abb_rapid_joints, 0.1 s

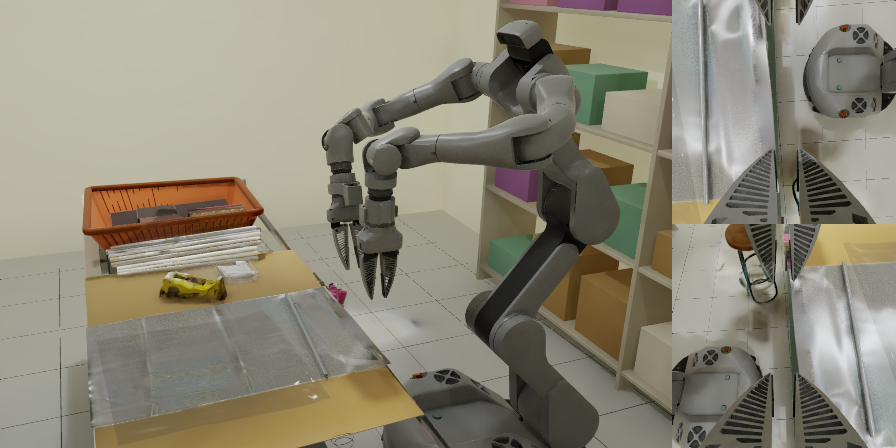R joints 11 -30 -69 -102 11 -63 62, 496 56 118, 0 41 -91, 100 -1 0, 27. L joints -30 57 92 -111 -1 53 -77, 498 237 119, 0 1 -100, -100 2 0, 27. Base. Camera 1057 1634 841, -29 -89 -34, -95 31 0
T_ROB_R: MoveAbsJ [10.8,-30.3,-69.1,-101.8,11.4,-62.8,62.2], vmax, fine, tool0;
T_ROB_R: g_MoveTo 26.9;
T_ROB_L: MoveAbsJ [-30.4,57.4,92.4,-111.0,-1.3,52.8,-77.1], vmax, fine, tool0;
T_ROB_L: g_MoveTo 27.3;
Set_base [0.0,0.0,0.0];

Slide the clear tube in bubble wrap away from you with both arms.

T_ROB_R: g_MoveTo 28.3;
T_ROB_L: g_MoveTo 27.9;
Set_base [9.4,3.2,0.0];
